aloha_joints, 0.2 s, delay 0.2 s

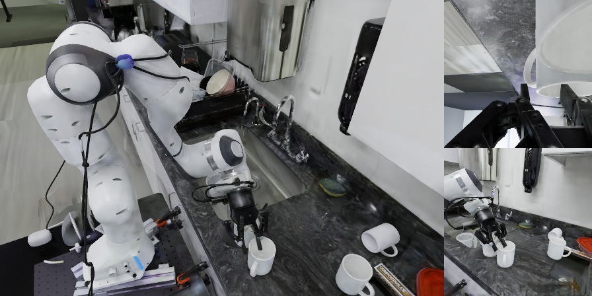R joints -2 -10 -11 -159 -70 122 142, 309 -234 239, -15 -77 -62, 98 -19 0, 36. Camera 17 -608 949, 36 71 -61, 89 -45 1
[-0.027, -0.180, -0.187, -2.782, -1.227, 2.122, 2.483, 0.43]

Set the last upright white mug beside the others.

[0.032, -0.367, -0.147, -2.769, -1.075, 1.967, 2.313, 0.43]
